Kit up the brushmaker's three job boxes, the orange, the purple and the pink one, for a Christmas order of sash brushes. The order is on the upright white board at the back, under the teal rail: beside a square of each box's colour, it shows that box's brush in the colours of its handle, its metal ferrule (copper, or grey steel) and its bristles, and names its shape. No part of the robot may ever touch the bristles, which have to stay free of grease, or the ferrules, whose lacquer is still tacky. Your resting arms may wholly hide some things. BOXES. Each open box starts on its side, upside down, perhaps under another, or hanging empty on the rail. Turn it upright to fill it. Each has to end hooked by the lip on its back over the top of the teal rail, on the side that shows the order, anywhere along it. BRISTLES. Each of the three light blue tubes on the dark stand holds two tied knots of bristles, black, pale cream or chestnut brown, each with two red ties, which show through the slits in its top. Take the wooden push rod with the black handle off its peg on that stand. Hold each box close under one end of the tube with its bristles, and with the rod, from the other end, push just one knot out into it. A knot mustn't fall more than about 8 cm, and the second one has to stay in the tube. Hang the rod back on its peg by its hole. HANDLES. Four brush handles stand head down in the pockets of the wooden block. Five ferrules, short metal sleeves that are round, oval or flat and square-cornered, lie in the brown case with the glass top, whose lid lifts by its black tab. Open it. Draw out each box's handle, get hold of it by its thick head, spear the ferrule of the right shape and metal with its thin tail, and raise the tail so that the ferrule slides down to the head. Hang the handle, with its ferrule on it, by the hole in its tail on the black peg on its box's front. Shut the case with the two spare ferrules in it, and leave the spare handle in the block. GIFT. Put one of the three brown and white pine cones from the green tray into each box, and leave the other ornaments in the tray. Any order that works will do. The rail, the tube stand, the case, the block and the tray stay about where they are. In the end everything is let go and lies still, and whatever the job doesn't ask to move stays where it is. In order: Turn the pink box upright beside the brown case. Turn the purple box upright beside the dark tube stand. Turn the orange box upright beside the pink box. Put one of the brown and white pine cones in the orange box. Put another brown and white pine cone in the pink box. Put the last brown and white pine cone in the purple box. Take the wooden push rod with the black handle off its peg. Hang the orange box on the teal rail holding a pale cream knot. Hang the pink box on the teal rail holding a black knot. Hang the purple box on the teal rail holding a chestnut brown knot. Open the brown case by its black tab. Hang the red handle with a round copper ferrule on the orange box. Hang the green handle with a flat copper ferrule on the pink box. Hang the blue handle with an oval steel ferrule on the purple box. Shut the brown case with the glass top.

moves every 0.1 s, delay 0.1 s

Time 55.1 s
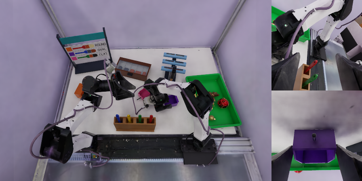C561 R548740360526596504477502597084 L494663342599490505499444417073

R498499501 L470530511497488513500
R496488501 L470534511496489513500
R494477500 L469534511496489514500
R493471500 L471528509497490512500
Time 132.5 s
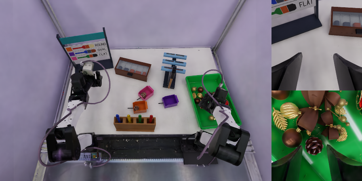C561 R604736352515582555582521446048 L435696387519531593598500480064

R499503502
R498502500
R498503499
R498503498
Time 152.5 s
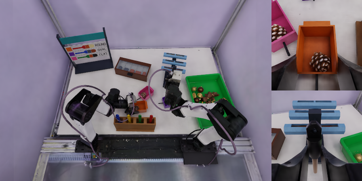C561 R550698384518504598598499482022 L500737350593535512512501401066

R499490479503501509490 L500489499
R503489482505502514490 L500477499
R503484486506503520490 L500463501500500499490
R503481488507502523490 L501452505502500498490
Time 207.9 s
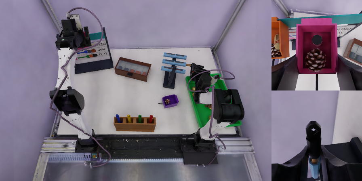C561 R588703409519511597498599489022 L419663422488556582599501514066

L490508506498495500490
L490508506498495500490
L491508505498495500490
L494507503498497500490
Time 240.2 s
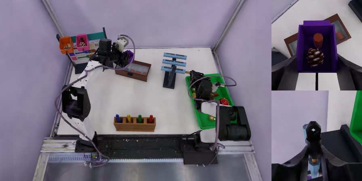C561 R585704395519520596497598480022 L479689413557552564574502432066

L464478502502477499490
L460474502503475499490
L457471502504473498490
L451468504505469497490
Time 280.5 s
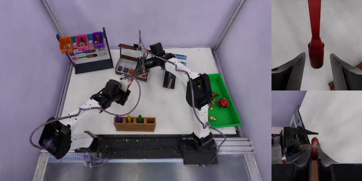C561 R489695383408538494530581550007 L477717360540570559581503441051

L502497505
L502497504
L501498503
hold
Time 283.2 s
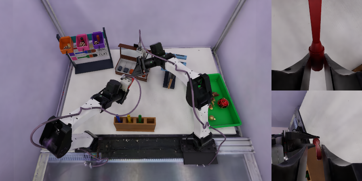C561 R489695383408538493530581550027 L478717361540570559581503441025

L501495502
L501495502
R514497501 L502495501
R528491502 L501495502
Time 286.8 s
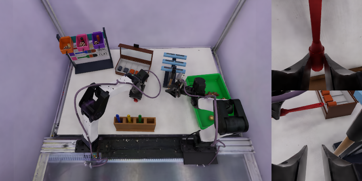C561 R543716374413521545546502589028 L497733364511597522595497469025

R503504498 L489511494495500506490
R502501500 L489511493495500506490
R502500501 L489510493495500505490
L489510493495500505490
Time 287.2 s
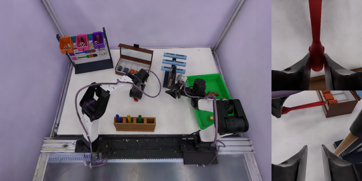C561 R543717373413521545546501589028 L497733364510597522595497469025

L490510494495500505490
R501499502 L492507496497500504490
L495503497
hold
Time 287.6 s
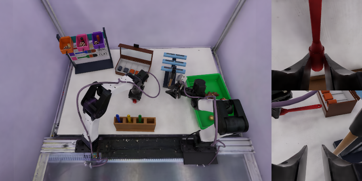C561 R544717373414521546547501588028 L495736363506598517595500469025

hold
hold
hold
hold
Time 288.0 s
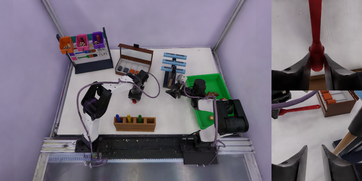C561 R544717373414521546547500588028 L494736362506598517595500469025

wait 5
L500498504
L500498507
L500498509
L500497511501501499490
L499498512
L499500510500502500490
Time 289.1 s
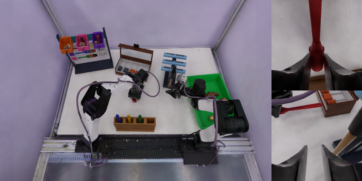C561 R544717373414521546547500588028 L494735364506598518595500468025

L500502507
L500504503
L500505501
L500506500
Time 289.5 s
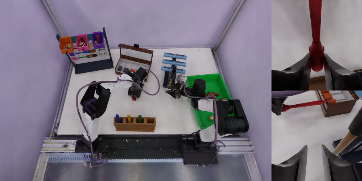C561 R544717373414521546547501588028 L494734366507598520594500467025

L500506500
L500506500
L500505500
L500502500
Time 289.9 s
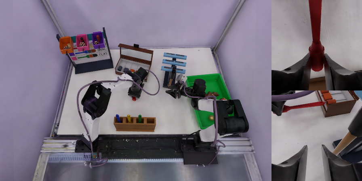C561 R544717373414521546547500588028 L494735366506598519594500467025

hold
hold
hold
hold
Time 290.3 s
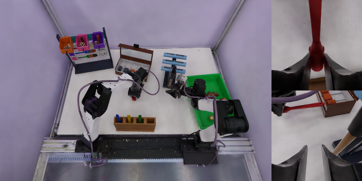C561 R544717373414521546547500588028 L494735367506598518594500467025

hold
L501500501
L501501503500502500490
L501501503
L500502503
L499502501
hold
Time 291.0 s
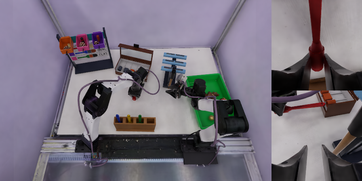C561 R544717373414521546547500588028 L494735367507598518594500466025

hold
hold
L501501503
L502501506
L503501508
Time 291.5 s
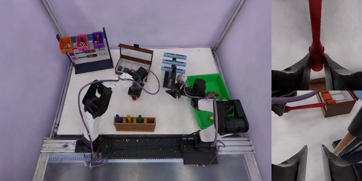C561 R544717373414521546547500588028 L494735368507598518594500465025

L502500508
L502500508
L502500508
L501500505
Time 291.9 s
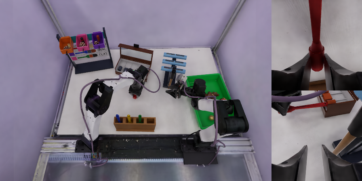C561 R544717373414521546547500588028 L495735371507598519594500465025

hold
hold
hold
hold
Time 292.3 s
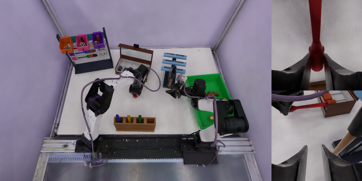C561 R544717373414521546547500588028 L495736372506598518594500465025

hold
L503501504
L506501509500499500490
L509501517
L509501522
L508500524
L507500525
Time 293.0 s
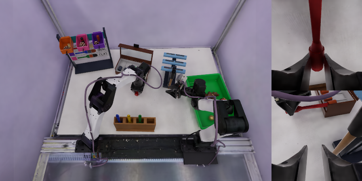C561 R544717373414521546547500588028 L498736378507598519594500466025

L506499522
L505500518
L504500513
L501500506
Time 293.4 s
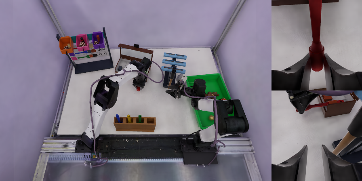C561 R544717373414521546547500588028 L501736386507598520594500467025

L501500504
L500500504
L502500507
L502501508
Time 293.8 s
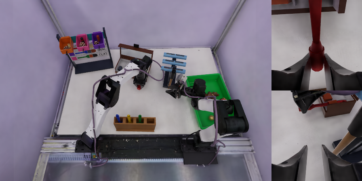C561 R544717373414521546547500588028 L502735388507598519594500466025

L501501507
L501501506
L501501504
hold
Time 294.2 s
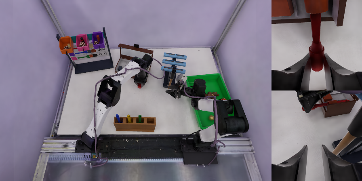C561 R544717373414521546547500588028 L503735391507598519594500466025

hold
hold
hold
hold
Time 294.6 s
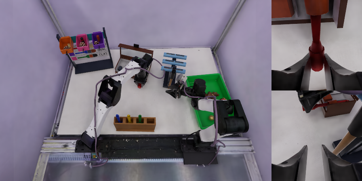C561 R544717373414521546547500588028 L503736391506598518594500466025

hold
R490496488499497497500 L500496501506500498490
R481491477498494494500 L500491501511500496490
R482491478498494493500 L500491501511500496490
R480492474497494491500 L502481503515500494490
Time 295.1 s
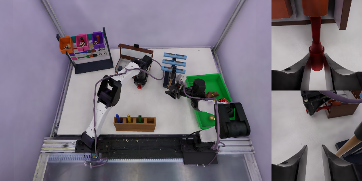C561 R541714370412522543544499590028 L502738390507598519594500466025

R482500473494495489500 L506478509520500493490
R480503468492495487500 L506477510522500492490
R478500464493493485500 L508471514525500491490
R480499465493494484500 L512468517528500489490
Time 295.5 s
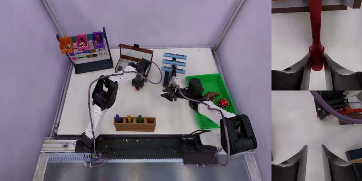C561 R533708361410528534535496594028 L499738388509596527594500467025

R482502466492495484500 L513470515528500489490
R483503464491495483500 L513471515528500489490
R484503464492495482500 L513470516528500489490
R486502465493495482500 L513469517528500489490
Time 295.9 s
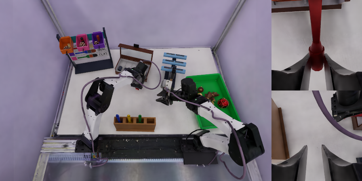C561 R524704350411539524524496597028 L499735388515589543594501466025

R486500465494495482500 L512467516528500489490
R487500465494495482500 L513465516528500489490
R487499466495495482500 L512464515528499489490
R487498467495496482500 L512463514528499488490
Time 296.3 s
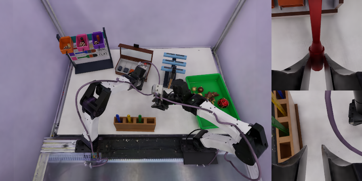C561 R516699338414550513513496599028 L500734389520580557594501465025

R487500467494496482500 L510462514529499488490
R487502468494497482500 L509462513529499488490
R489503472494498483500 L496455513529496488490
R491503475495499484500 L484449511528494488490
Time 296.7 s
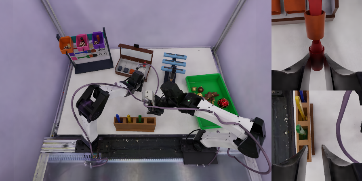C561 R509694327420560503501497600028 L500732389524568569594503465025

R493503481496500486500 L477445511527493489490
R498506488497502489500 L470446511525492490490
R503508496498503491500 L463453513522491491490
R506510501499504493500 L456462510519491493490
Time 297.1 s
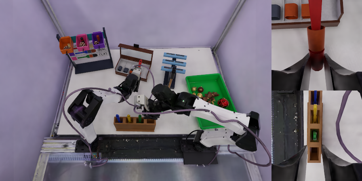C561 R506693320426567498497500600028 L493724389525554580595503469025

R504508502499504495500 L467469507515493494490
R502506502500503496500 L468471505515494494490
R501506502500503497500 L468471504515495494490
R501505502500502497500 L459473502515494495490
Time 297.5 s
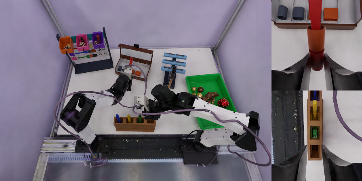C561 R507694320428569499499501600028 L481721390520548586597504476025

R500503501 L468473503513495495490
L471471504514496495490
L470472502514497495490
L461476500513496495490
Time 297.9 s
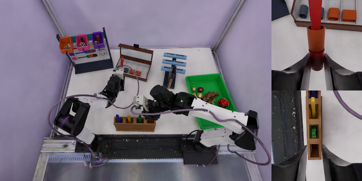C561 R507695321430571500501501600028 L469718389514543589598504482025

L469477500512496496490
L472475501513497496490
L472476500514498496490
L463478498514497497490
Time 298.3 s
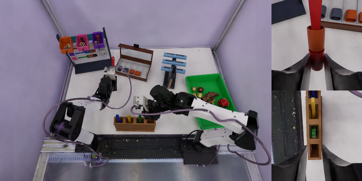C561 R507695321430571500501501600028 L457717389509539591599504488025

L469478500513497497490
L472475501514497497490
L472475500514498497490
L462476498514497498490
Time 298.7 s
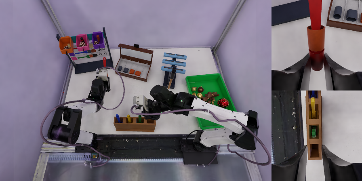C561 R507695321430571500501501600028 L446716388504536593600504494025

L469477498513497498490
L472476499514498499490
L473477499514499499490
L465477497514497499490
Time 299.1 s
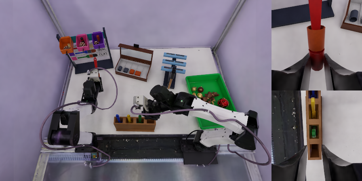C561 R507695321430571500501501600028 L434715387499532595600503500025

L471477498513497500490
L473475499514498500490
L473475499515499501490
L465477498515498501490
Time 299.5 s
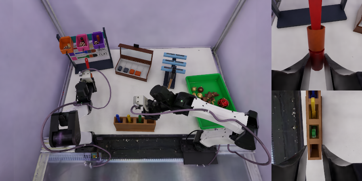C561 R507695321430571500501501600028 L422713387493528596600502507025

L472479498513498501490
L475481501512499502490
L474483502512499502490
L467484503512498502490
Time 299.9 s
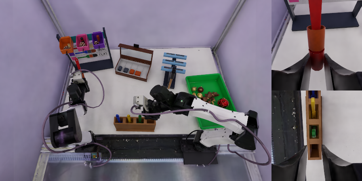C561 R507695321430571500501501600028 L411711386488522597599501513025

L471483503512497502490
L480479510513499503490
L487475516514500503490
L486474518514500503490
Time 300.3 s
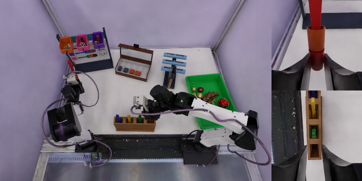C561 R507695321430571500501501600028 L401714385483521596598499518025

L485473517513499503490
L490473516513499503490
L495474515512500503490
L498477515511501503490
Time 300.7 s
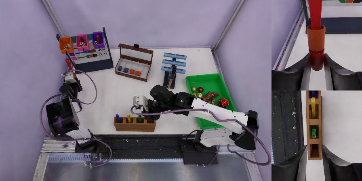C561 R507695321430571500500501600028 L397714389481518597598500519025

L499479514510501502490
L499479515510501502490
L500479514510501502490
L501478512510501502490
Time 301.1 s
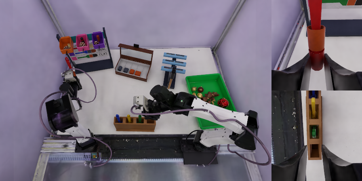C561 R507695321430571500500501600028 L396714392481517597598500519025

L502478509510500502490
L502477507510500502490
L501477506509500502490
L501478505509500502490
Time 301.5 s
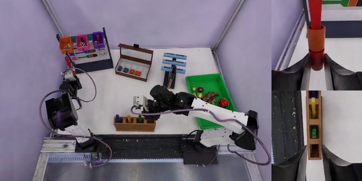C561 R507695321430571500500501600028 L395714393481516597598500519025

L501478505509500502490
L501479505508500501490
L502482504507500501490
L502486503505500501490
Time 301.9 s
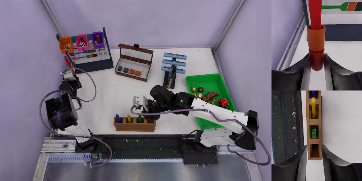C561 R507695321430571500500501600028 L395712394481513597598500519025

L501490501504500501490
L499494500
L499496499
L499499499
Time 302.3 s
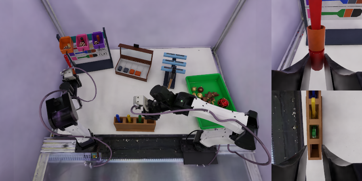C561 R507695321430571500500501600028 L396709395482508598598500518025

hold
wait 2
L499501499
L500502499
L500502499
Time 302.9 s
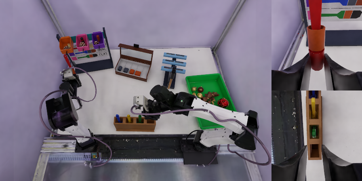C561 R507695321430571500500501600028 L396708395482507598598500518025

L500503499
L500503499
L500503499
R493506500 L500503501497500500490
R487510500 L500504503496500499490
R486511500 L500504503496500499490
R486516501 L499502503
R488516503 L499502502
